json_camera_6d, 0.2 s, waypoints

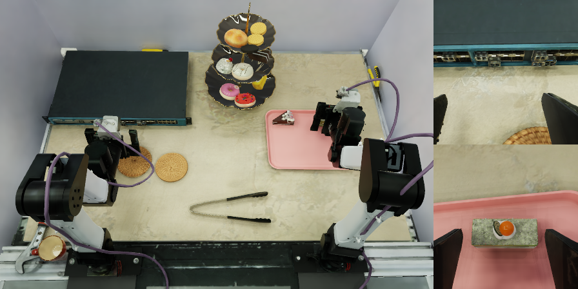R 364 -86 1073, 9 -61 79, 99 10 -4, 78. L -302 -30 1032, 0 -75 66, 100 3 4, 88. Camera 954, 1 -47 -88
{"right": {"position": [0.364, -0.086, 1.073], "rotation": [0.057, -0.788, -0.613, 0.994, 0.102, -0.038], "gripper": 0.078}, "left": {"position": [-0.302, -0.030, 1.032], "rotation": [0.047, -0.662, -0.748, 0.999, 0.030, 0.036], "gripper": 0.088}}

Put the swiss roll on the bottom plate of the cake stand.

{"right": {"position": [0.364, -0.087, 1.087], "rotation": [0.047, -0.757, -0.652, 0.994, 0.098, -0.042], "gripper": 0.078}, "left": {"position": [-0.302, -0.030, 1.032], "rotation": [0.047, -0.661, -0.749, 0.999, 0.030, 0.037], "gripper": 0.088}}
